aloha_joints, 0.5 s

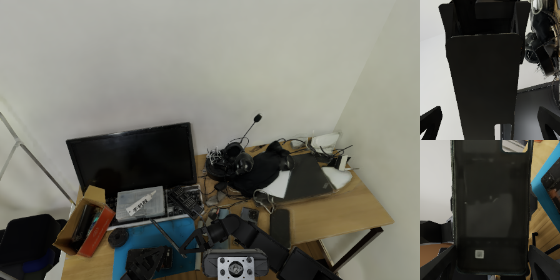R joints -23 13 52 -89 -99 11 64, 267 118 151, -40 90 -16, 37 1 -93, 69. L joints -26 -23 -3 99 -76 40 33, 268 184 150, 68 -70 24, 37 4 -93, 94. Camera -24 31 946, 69 0 -72, -1 -100 -1
[-0.453, -0.409, -0.060, 1.729, -1.320, 0.693, 0.582, 0.94, -0.400, 0.224, 0.915, -1.560, -1.729, 0.186, 1.120, 0.69]

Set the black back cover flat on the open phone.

[-0.416, -0.385, -0.078, 1.752, -1.341, 0.661, 0.568, 0.94, -0.395, 0.228, 0.900, -1.574, -1.732, 0.195, 1.121, 0.58]
